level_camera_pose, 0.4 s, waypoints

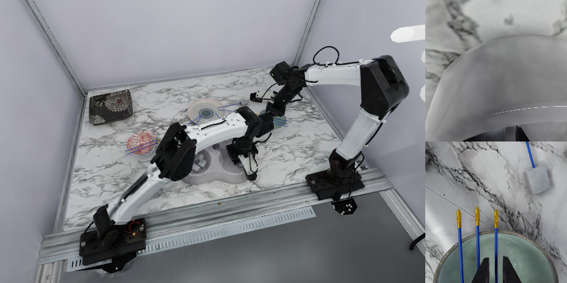R 235 693 666, -34 94 11, 30 0 95, 12. L 107 741 464, -1 100 4, -94 0 -33, 36. Camera 768, 0 80 60, 100 0 0
R559673417466594511530500595012 L527685366499600504406500467036

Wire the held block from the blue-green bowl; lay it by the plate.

R559674417467594510530500596000 L527685366499600504406500467010
